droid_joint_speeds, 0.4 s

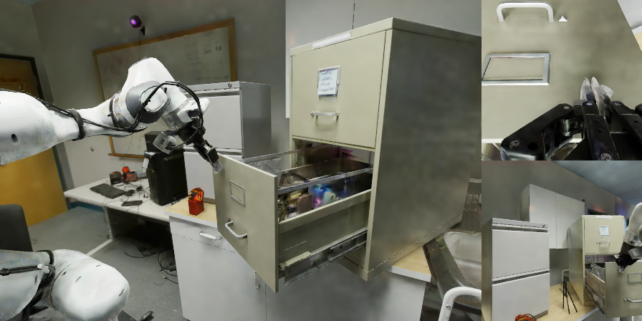R joints 4 -52 -8 -137 -21 113 29, 383 -106 388, 47 -25 -85, 47 88 0, 0. Camera -165 -553 590, 81 53 -24, 54 -84 -5

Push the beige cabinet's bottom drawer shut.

[-0.01, 0.54, -0.18, 0.28, -0.03, 0.47, -0.10, 1.00]
